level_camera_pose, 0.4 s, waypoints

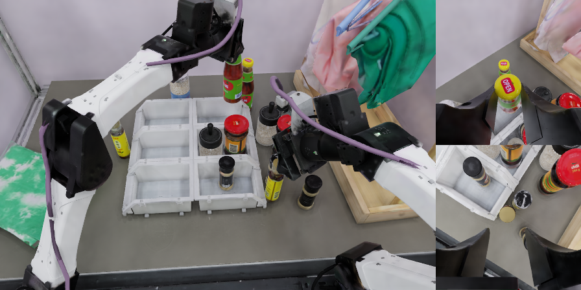R 161 580 443, -42 71 56, 80 0 60, 57. L 43 459 713, 55 26 80, 82 0 -57, 32. Camera 765, 0 76 65, 100 0 0
R540645361458571556580500560057 L511615428555526580582500443032

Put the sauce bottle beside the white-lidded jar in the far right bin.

R538652364458571557580500560059 L510634428555526579582500443000
